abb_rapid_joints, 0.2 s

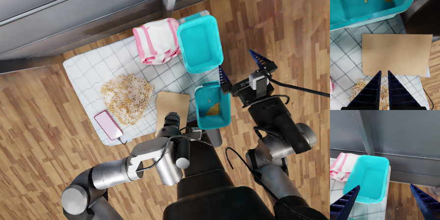R joints -10 -8 -6 -139 -15 87 -93, 434 -220 217, 80 13 -58, 16 -99 1, 103. L joints -65 43 -63 -120 69 86 112, 258 40 123, -5 -17 -98, -93 36 -2, 15. Camera 548 -12 811, -33 10 -94, -31 -95 1
T_ROB_R: MoveAbsJ [-9.6,-8.3,-6.2,-139.2,-15.0,86.8,-92.7], vmax, fine, tool0;
T_ROB_R: g_MoveTo 103.4;
T_ROB_L: MoveAbsJ [-64.5,43.5,-63.5,-120.5,68.7,86.0,112.5], vmax, fine, tool0;
T_ROB_L: g_MoveTo 15.3;

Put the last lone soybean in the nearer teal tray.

T_ROB_L: MoveAbsJ [-62.7,47.2,-64.8,-122.5,67.1,85.1,115.7], vmax, fine, tool0;
T_ROB_L: g_MoveTo 15.7;
